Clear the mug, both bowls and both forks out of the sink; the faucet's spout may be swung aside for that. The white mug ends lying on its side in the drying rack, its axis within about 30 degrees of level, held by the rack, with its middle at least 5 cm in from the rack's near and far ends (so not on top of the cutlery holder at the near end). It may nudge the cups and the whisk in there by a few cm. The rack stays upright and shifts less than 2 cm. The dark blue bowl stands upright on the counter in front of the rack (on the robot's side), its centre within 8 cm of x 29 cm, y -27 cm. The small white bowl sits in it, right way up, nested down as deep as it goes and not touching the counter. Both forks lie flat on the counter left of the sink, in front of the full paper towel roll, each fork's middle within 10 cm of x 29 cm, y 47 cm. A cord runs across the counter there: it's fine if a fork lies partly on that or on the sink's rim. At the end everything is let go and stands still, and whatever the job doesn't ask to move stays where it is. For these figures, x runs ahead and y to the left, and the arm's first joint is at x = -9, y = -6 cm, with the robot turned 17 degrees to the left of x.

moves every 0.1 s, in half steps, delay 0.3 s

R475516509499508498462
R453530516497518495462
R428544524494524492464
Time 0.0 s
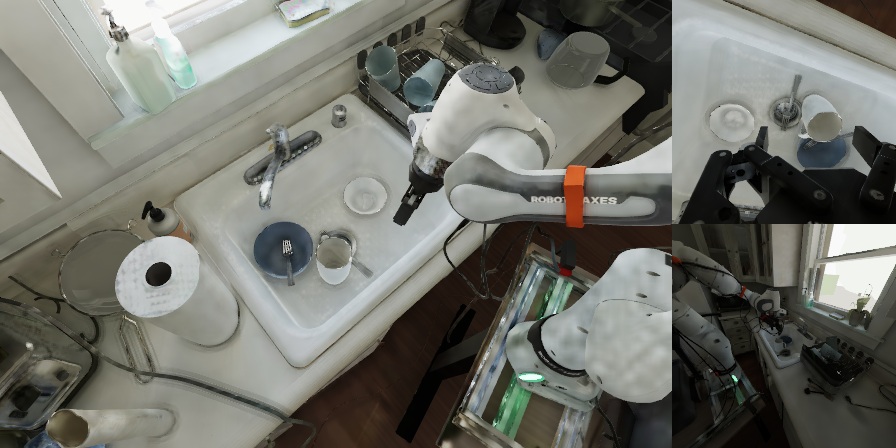C563 R538673347487599500449493414085e634567279

R411552530494528490474
R399556534492530490484
R397558537492530490494
R396556539492530490500
R396556539492530492500
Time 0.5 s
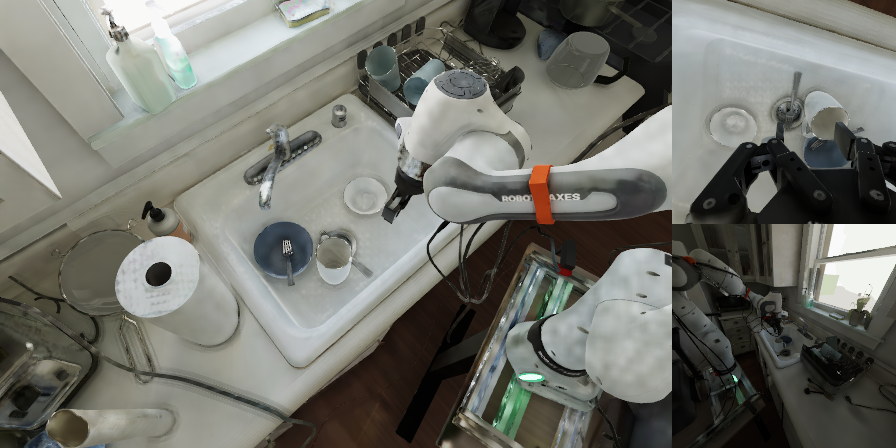C563 R532679349490599499441493420050e626566283

R397556537494528492500
R397556537494528492500
R399558535494528492500
R401560534493528494500
R404564531494530492500
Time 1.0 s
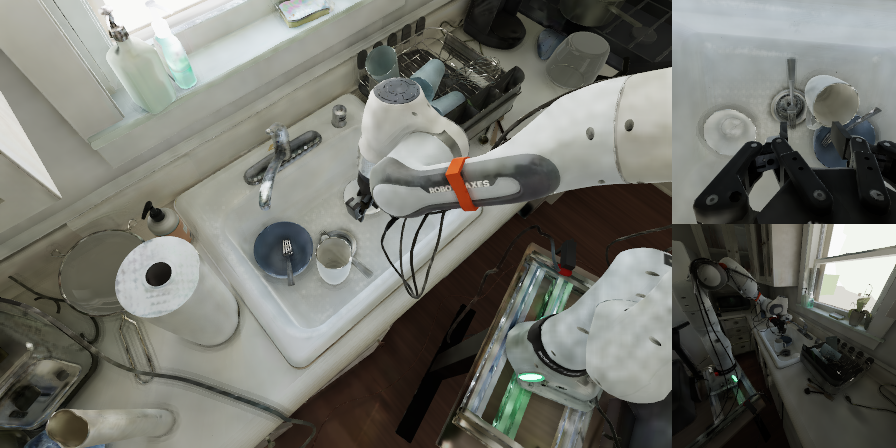C563 R516690354496600496426495433047e604569295

R409568528492530492500
R429550520493522494500
R439548516494524492500
R450544513494526492500
R455540510492526492500
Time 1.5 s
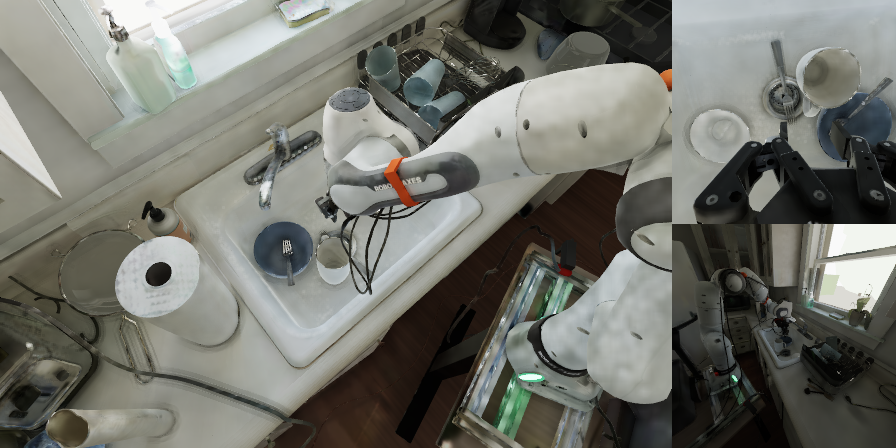C563 R502702359499600494416496445047e588576304

R464528506493520494500
R472528506493518494500
R479524503493516494500
R484522500493516494500
R486520499495514495500
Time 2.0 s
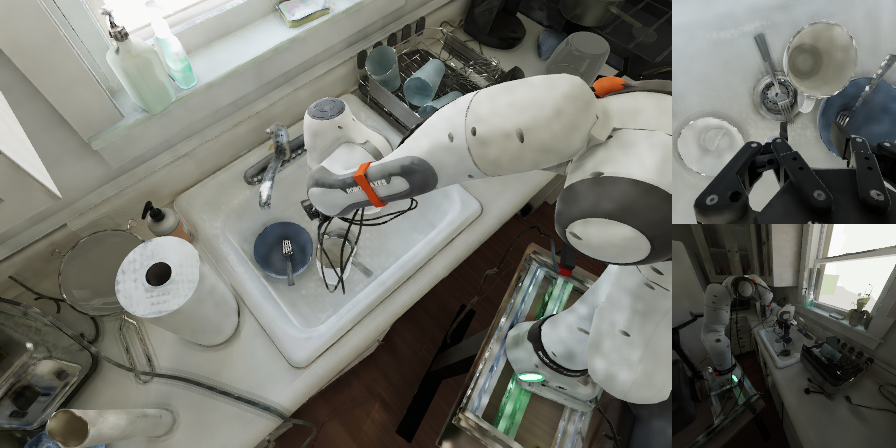C563 R496710360502600491410498456047e580582308

R486516499495514495500
R486516499495514495500
R488514499495514495500
R488514499495512497500
R489508502495510497500
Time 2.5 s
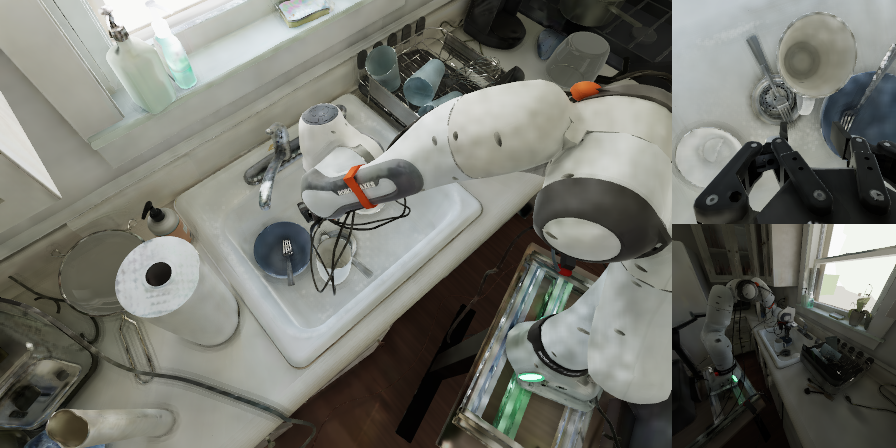C563 R495714360503599489407499463047e576585310

R491502502497506497500
R491498502497504497500
R493496502
R493494502
R493494502
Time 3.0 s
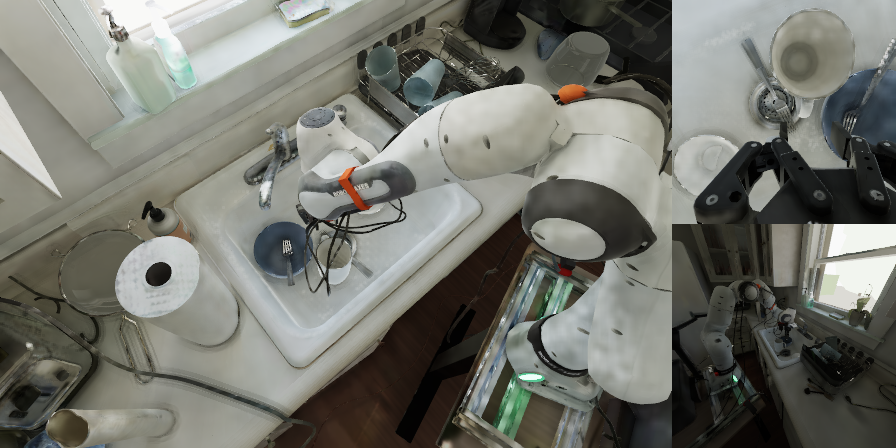C563 R494717360504599488406500466047e574587311

R495496503
R496498501
hold
hold
hold
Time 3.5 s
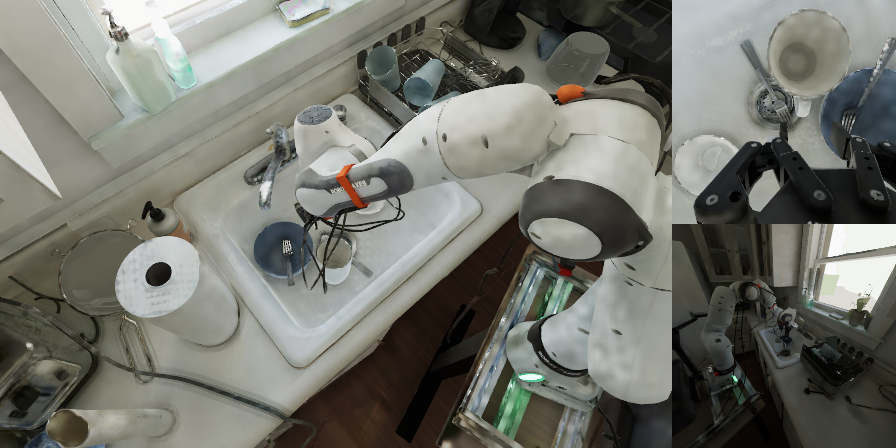C563 R494716360505599486405500468047e574587311

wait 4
R503522497
R501546494
R502564492
R500570492
R498566493503498503500
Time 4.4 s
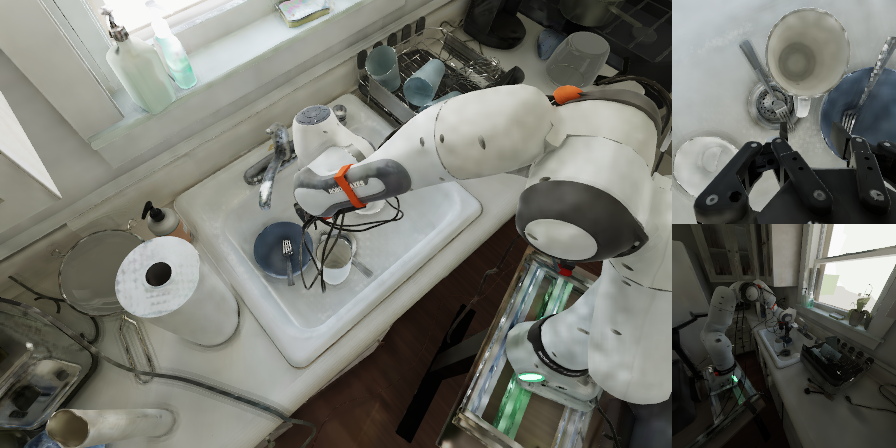C563 R494717360506599486405501468047e573588312

R497544495503496505500
R497534497503496505500
R497526497503496505500
R497522497503496505500
R497524495501496504500
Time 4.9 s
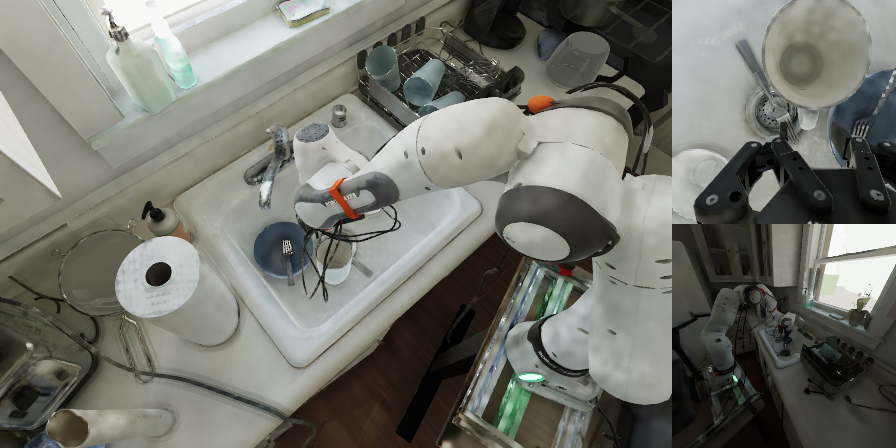C563 R494728359507599486405502468047e569592313

R497524495501496504500
R497526495501496506500
R495526497502496507500
R495520497501496506500
R495514495501496506500
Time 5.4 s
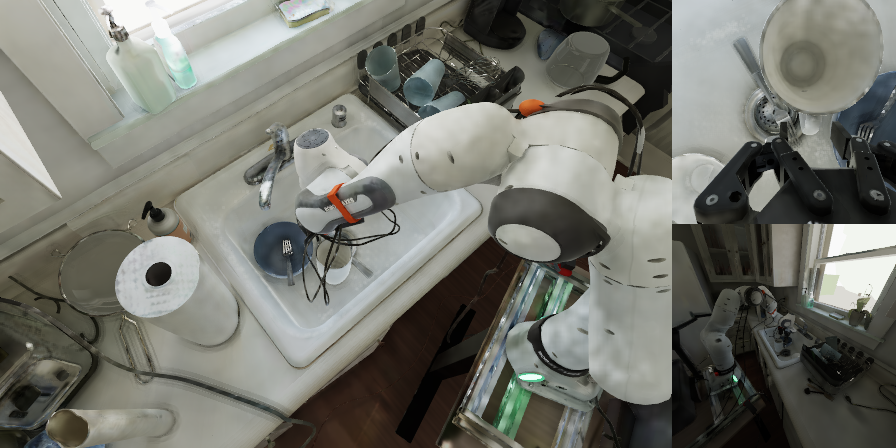C563 R495731358507599486405502468047e568594314

R495506495501496506500
R495504497501494506500
R495502497501494506500
R495502497501494506500
R497502495
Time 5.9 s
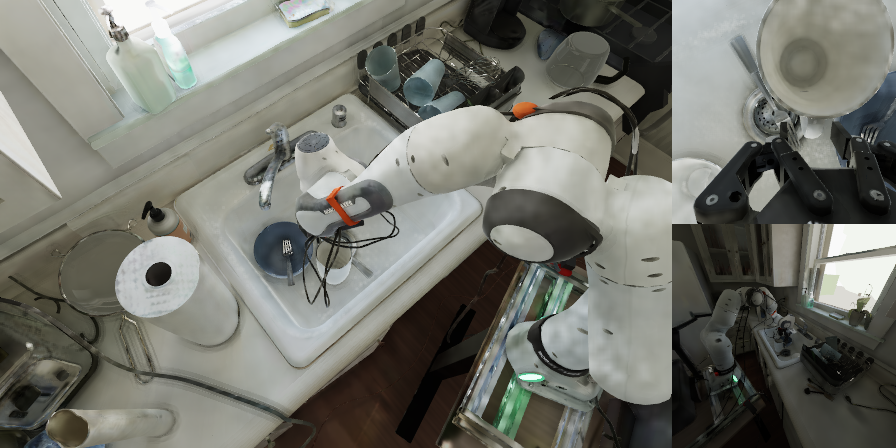C563 R494734358507599486405502468047e567595314

R501502496
R505502497
R506500499
R504498501
R502496500
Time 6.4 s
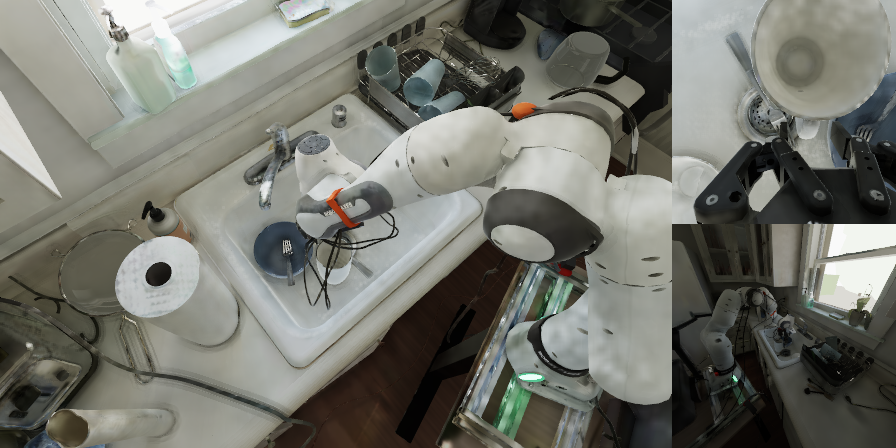C563 R493734358505599487406500466047e567595314

R500494498
R500494498
R500494498
R500496498
R502496499
hold
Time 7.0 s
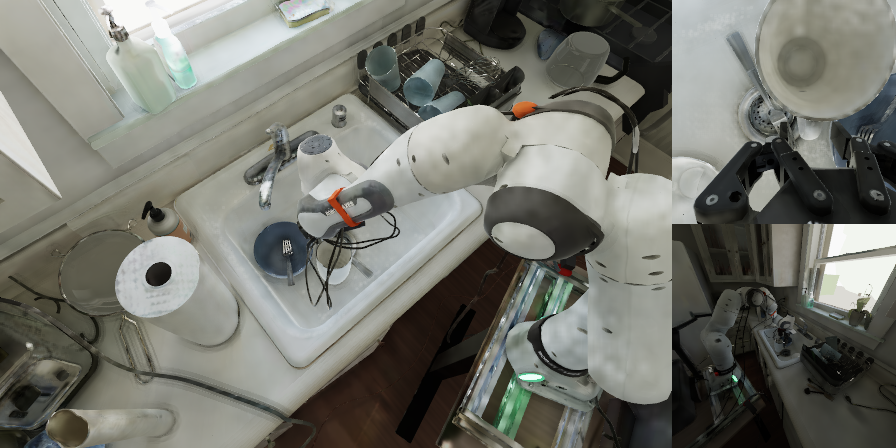C563 R494734358504599487406500466047e567595315

hold
hold
hold
hold
hold
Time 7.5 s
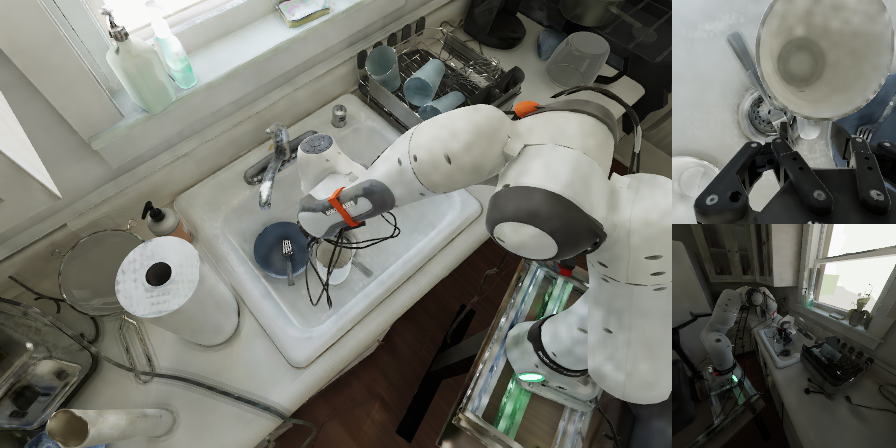C563 R494734358504599487406500466047e568594314

R500500500500502498460
R500500500500502498460
R500500500500502498460
R500500500500502498467
R500500500500502498477
R500500500500500498486
R500500500500500498491
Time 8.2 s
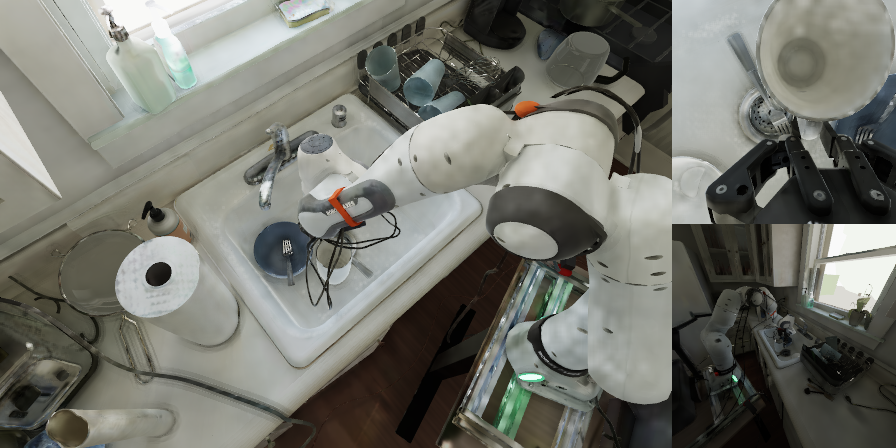C563 R494734358504599487406500466015e568594314

R500500500500500498491
R500500500500500498491
hold
hold
hold
hold
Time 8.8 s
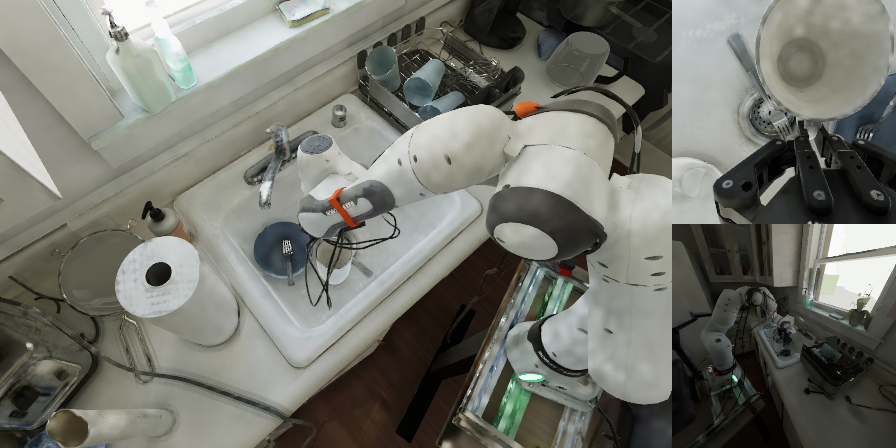C563 R494734358505599487406500467010e567594314

R507484481
R516466461
R524446436
R534428420
R532388434
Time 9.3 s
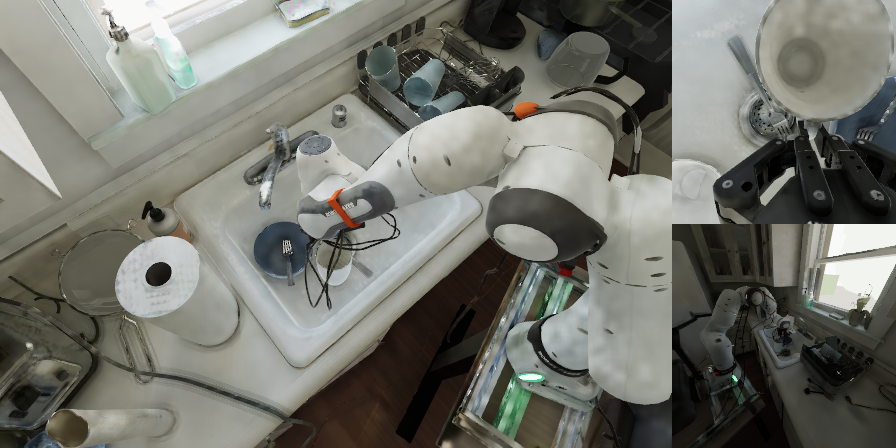C563 R494734356505599486406501467010e568593313

R532356454
R527332480
R525322498
R531324518507500506491
R534332529510498509491
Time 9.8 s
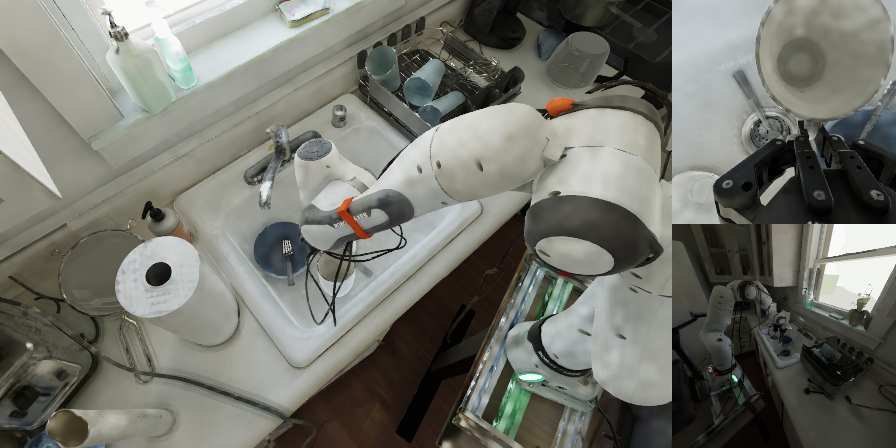C563 R496721345506599486406501466010e574585307

R541344545516494512491
R545354554520492513491
R550360565523490514491
R555366573523488516491
R556368577525486516491
